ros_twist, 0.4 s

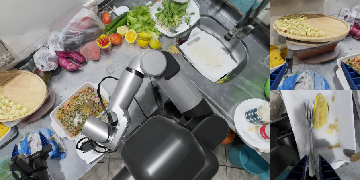R 213 71 98, 3 11 -99, 94 -35 -1, 19. L 434 321 163, 93 -24 -28, -25 -97 1, 102. Camera 123 -4 959, 20 -19 -96, -69 -73 0

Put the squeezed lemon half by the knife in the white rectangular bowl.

right_twist: {linear: {x: 0.047, y: -0.135, z: 0.019}, angular: {x: 0.01, y: -0.03, z: -0.21}}
right_gripper: {position: 0.023}
left_twist: {linear: {x: 0.000, y: 0.000, z: 0.000}, angular: {x: 0.00, y: 0.00, z: 0.00}}
left_gripper: {position: 0.102}
